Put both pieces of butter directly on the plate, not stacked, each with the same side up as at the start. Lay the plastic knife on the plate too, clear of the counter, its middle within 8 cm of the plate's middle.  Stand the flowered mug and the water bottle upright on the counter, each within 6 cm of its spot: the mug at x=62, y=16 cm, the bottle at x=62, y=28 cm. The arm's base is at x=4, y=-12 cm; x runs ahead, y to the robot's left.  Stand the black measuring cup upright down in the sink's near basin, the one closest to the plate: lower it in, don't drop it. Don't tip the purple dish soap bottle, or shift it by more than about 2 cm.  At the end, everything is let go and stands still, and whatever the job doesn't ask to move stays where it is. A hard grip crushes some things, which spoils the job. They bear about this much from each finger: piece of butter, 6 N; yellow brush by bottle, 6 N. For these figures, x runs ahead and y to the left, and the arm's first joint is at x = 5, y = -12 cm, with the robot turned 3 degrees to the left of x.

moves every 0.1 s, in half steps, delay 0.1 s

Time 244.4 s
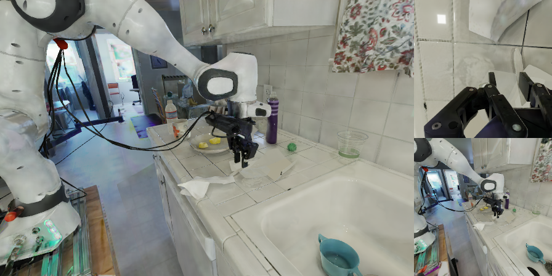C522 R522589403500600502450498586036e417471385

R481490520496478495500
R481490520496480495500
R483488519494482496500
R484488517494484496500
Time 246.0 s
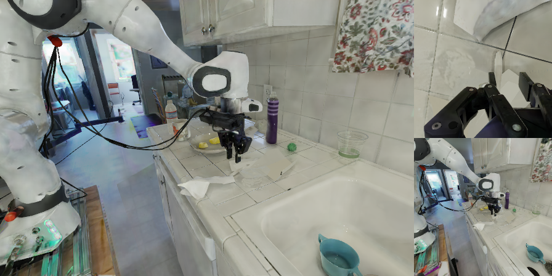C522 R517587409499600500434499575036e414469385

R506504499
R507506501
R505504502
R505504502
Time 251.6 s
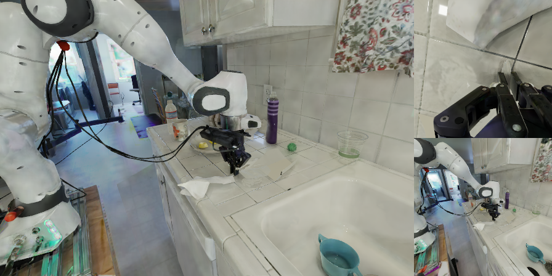C522 R517601408501600500434501575012e419472386

R492500497501500502488
R494500496501500502488
R495500498
hold
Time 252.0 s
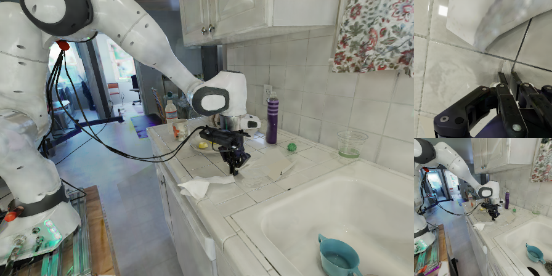C522 R517601408501600500434501575012e419472386

hold
hold
R498488501
R498474501
R485454514
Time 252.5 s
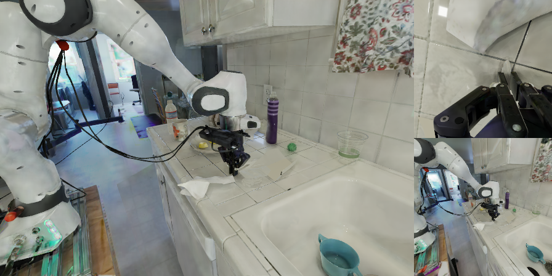C522 R516601408500600499434500575012e418471386

R473434526
R464416540
R456406548
R465424539
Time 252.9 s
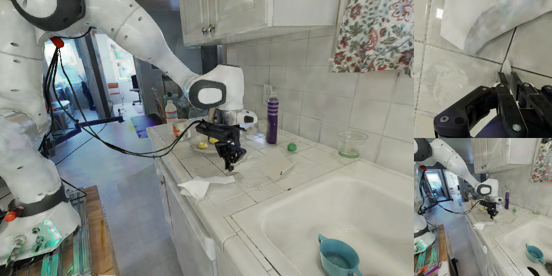C522 R512595410498600500433499574012e414469386

R479446526
R493470512500506496490
R503484507499506498490
R508488507499506498490
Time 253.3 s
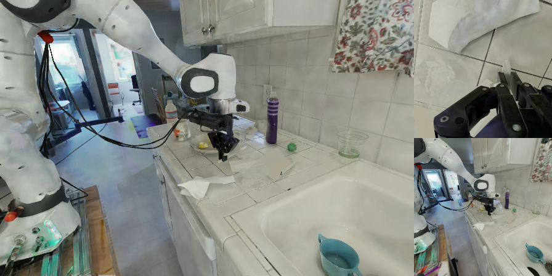C522 R508588413499600500433499574012e408465385

R512488507500506496490
R512488507
R512488507
R512490507
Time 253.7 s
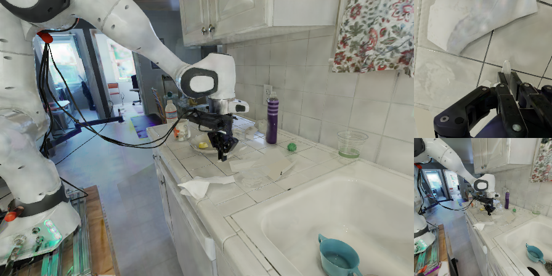C522 R507588413499600500434499576012e408465385

R512494506
R510498502
R506502499
R505504497
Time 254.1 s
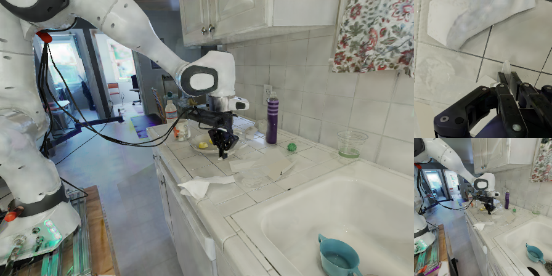C522 R508586414500600500435500576012e408465385

R503504496
R503504496
R503504496
R501504497
R501504497
R501504497
R500504500
R500504500
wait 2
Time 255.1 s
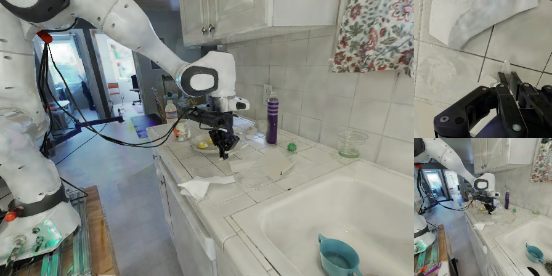C522 R509587414500600500435500576012e408465385

hold
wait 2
R489498528500504500490
R480498556500506500490
R473498573500508500490
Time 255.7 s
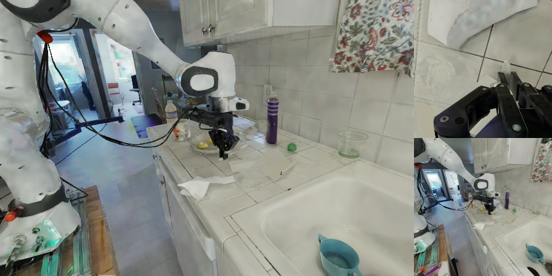C522 R508587415500600500435500576012e408465386

R468496586500510500490
R465496588500512500490
R469496579500512500490
R469494579500514500490
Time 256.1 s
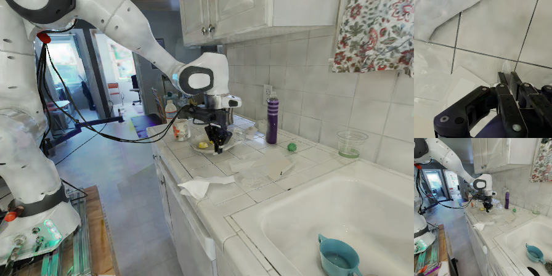C522 R504587428500600500438500579012e407465389

R470494581500514500490
R472494576500512500490
R473494582501512502490
R472494585501514502490
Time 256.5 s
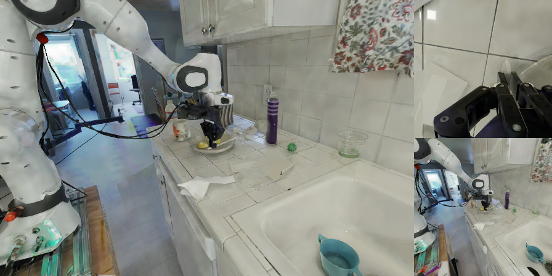C522 R499587440501600500443500582012e405465392

R476494580501514502490
R478510570499512503490
R484524554499510503490
R489532541499508503490
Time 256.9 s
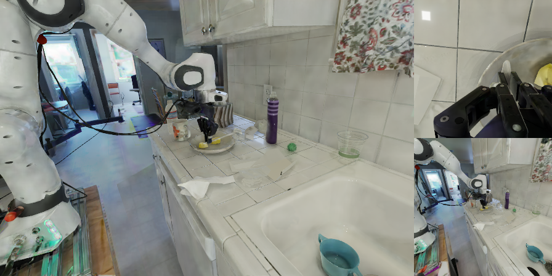C522 R494586452501600501447500585012e405466395

R494534534499506503490
R499524525
R502522519
R503518512
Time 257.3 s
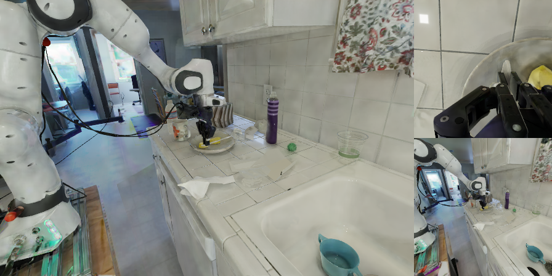C522 R492591456500600500449500586012e407468397

R504518509
R505518506
R503518505
R503518505
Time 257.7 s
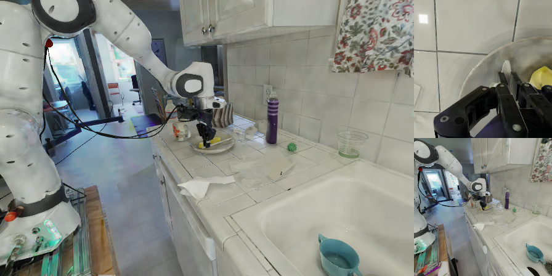C522 R493594457500600500449500586012e408469398

R503514505
R503510505
R503506505
R503504505
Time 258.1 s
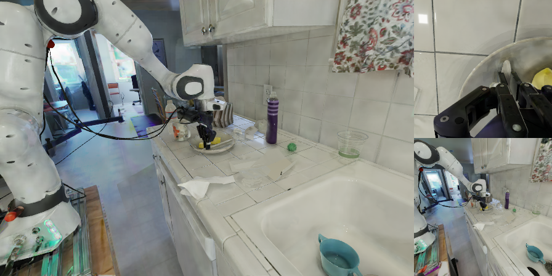C522 R493596457500600500449500586012e409469399

R503504505500502500514
R503504505500502500514
R503504505500502500514
R502502504500502500506
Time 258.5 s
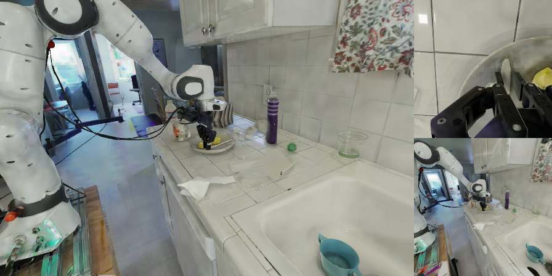C522 R493596457500600500450500586023e409469399

hold
hold
R501496497
R501498497
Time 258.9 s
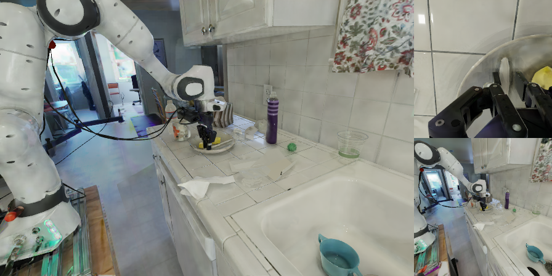C522 R493597458500600500450500587026e410470399

hold
hold
hold
hold
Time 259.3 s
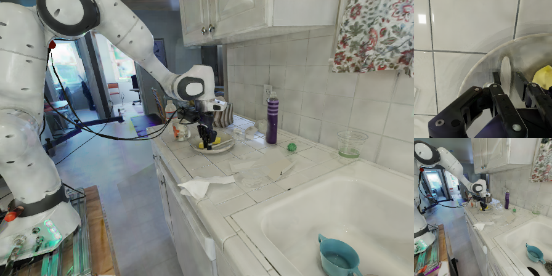C522 R493596457500600500451500587026e410470399

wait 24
R498452501500500500534
R499404503500500500534
R504362513500500500531
R509336524502500499522
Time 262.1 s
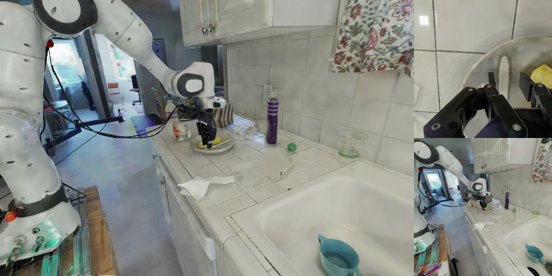C522 R493591457500600499450500587042e408468398

R510332535502500499513
R511340541502500499505
R514350547
R515356550
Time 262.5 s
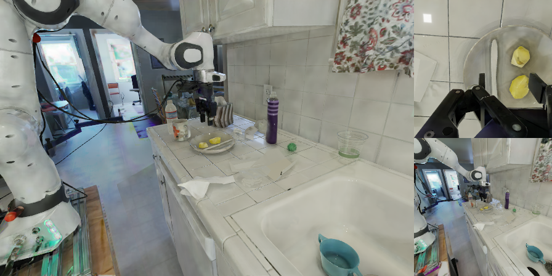C522 R494566460501600499450501586060e401464394

R514404542
R513448532
R509488524
R507506519
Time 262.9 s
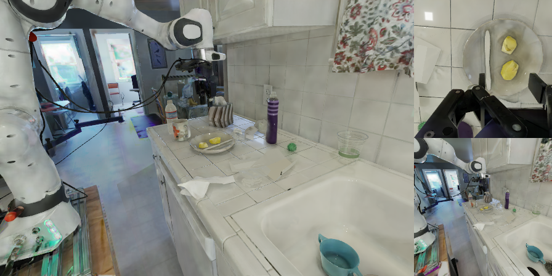C522 R495550463501600499449501586060e399463394

R507510519
R509508518
R509506518
R507502514
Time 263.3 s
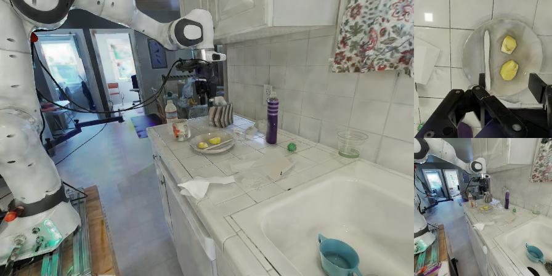C522 R496550464501600499450501587060e400463394

R504500509
R500498504
hold
R497498499
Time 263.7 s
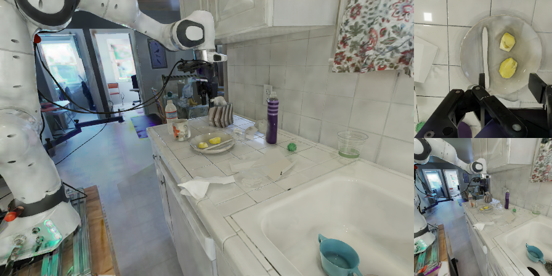C522 R497551466501600499450501587060e402464396

R497498499
R497500499
R497500499
hold
hold
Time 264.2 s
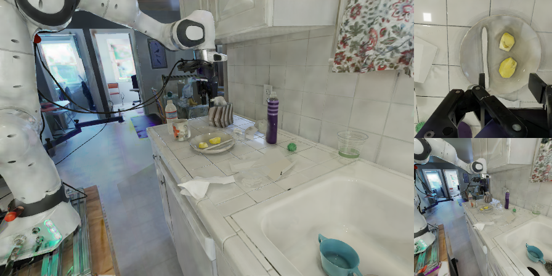C522 R497551466500600500450500587060e402464396

hold
hold
hold
hold
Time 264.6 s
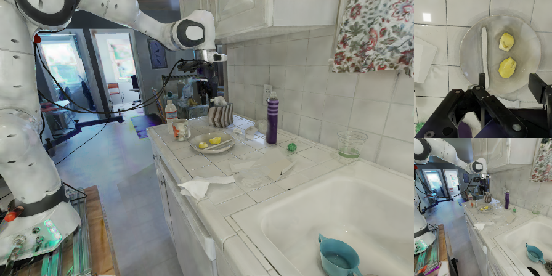C522 R497551466500600500451500587060e402464396

hold
hold
hold
hold
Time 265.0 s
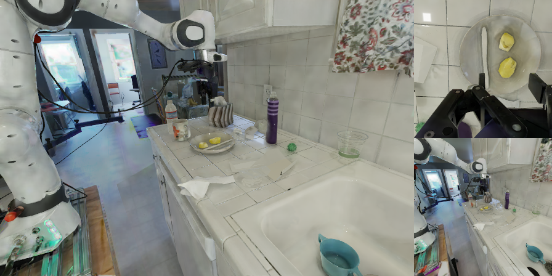C522 R497551466500600500451500587060e402464396

hold
hold
hold
hold
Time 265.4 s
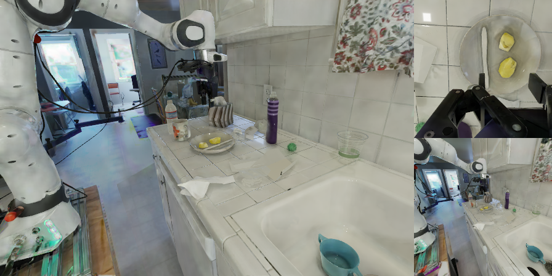C522 R497551466500600500451500587060e402464396

done
